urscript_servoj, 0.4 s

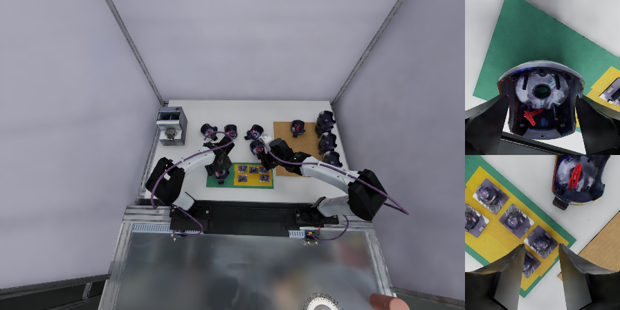R joints 45 78 46 -15 2 4, 248 -64 102, 51 46 -73, 65 -76 -2, 41. L joints -35 84 49 -45 -14 -64, 215 172 51, 27 12 -95, 50 -87 3, 75. Camera -182 57 966, 47 5 -88, 4 -100 -3
servoj([0.7839, 1.3616, 0.8000, -0.2606, 0.0335, 0.0693]) # right
rq_move(137) # right
servoj([-0.6119, 1.4709, 0.8545, -0.7812, -0.2472, -1.1126]) # left
rq_move(36) # left

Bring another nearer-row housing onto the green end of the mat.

servoj([0.7998, 1.4029, 0.7648, -0.2283, 0.0606, 0.0923]) # right
rq_move(139) # right
servoj([-0.6109, 1.4553, 0.8226, -0.7523, -0.2720, -1.1184]) # left
rq_move(68) # left
